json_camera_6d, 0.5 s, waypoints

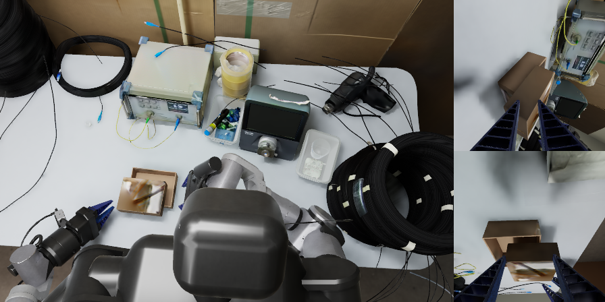R -138 142 1128, -42 27 86, -11 93 -35, 64. L -374 174 1150, 47 -53 70, 4 -78 -62, 27. Camera 1224, 0 -36 -93
{"right": {"position": [-0.138, 0.142, 1.128], "rotation": [0.899, 0.243, 0.363, -0.110, 0.931, -0.348], "gripper": 0.064}, "left": {"position": [-0.374, 0.174, 1.150], "rotation": [-0.879, -0.326, 0.348, 0.044, -0.781, -0.623], "gripper": 0.027}}

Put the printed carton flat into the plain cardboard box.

{"right": {"position": [-0.166, 0.145, 1.128], "rotation": [0.900, 0.242, 0.363, -0.111, 0.932, -0.346], "gripper": 0.064}, "left": {"position": [-0.371, 0.152, 1.155], "rotation": [-0.868, -0.316, 0.383, 0.061, -0.833, -0.550], "gripper": 0.001}}
